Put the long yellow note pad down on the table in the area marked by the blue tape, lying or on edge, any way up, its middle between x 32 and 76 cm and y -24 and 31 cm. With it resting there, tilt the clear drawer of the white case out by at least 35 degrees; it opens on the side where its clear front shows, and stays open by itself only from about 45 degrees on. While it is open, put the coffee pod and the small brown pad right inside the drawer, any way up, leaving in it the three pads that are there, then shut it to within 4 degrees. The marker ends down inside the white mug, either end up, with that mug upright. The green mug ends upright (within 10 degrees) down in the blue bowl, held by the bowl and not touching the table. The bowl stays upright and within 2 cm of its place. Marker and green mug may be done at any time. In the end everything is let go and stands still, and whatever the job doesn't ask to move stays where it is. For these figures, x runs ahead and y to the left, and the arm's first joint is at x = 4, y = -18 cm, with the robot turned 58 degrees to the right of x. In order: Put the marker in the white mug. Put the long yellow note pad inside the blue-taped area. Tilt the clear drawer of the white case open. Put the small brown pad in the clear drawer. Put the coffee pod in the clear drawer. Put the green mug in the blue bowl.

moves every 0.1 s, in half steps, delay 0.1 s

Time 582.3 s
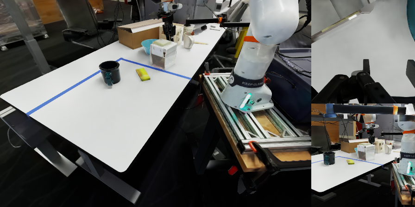C541 R525591510516598488462518591051e554467421

R503494494500506498500
R501496496500506498500
R501496496
hold
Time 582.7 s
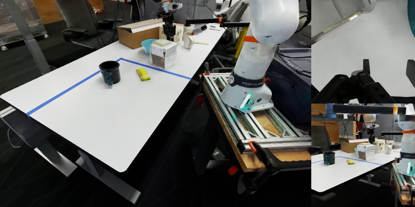C541 R525590510516598487464518592051e554467421

hold
hold
hold
R500468502498498500500
R498434502498494500500
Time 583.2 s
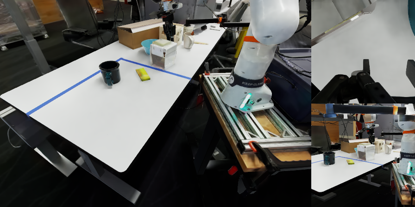C541 R525590509517598487465518592051e555466420

R465404475494472503500
R428386448489450507500
R396402417488432511500
R378424399490424513500
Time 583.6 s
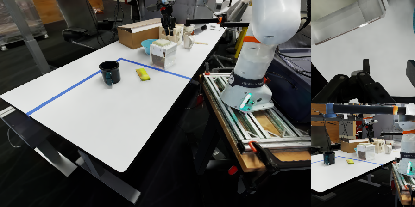C541 R518575503518597486449521583051e559462416

R374458388494426515500
R376484384498428518500
R381508381499430520500
R382522385503432523500
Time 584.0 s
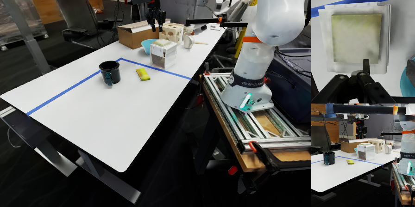C541 R498569484516598489422519560051e562458409

R384532388503432523500
R384536388505430521500
R384542388504428519500
R384544388504426519500
